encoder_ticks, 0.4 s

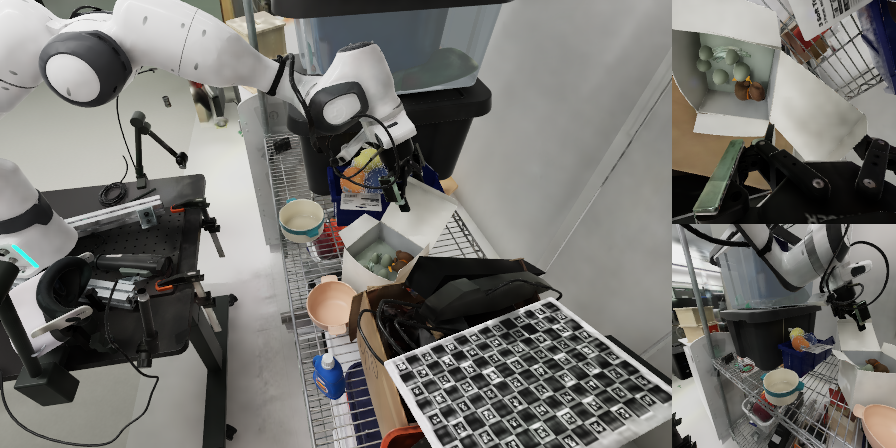R joints 1 58 -6 -60 -16 140 47, 872 -77 215, 37 -26 -89, 62 78 4, 84. Camera 613 -675 776, 9 69 -72, 99 -13 0
2057,2703,1985,1365,1869,3637,2587,84

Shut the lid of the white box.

2054,2652,1971,1249,1867,3718,2597,84
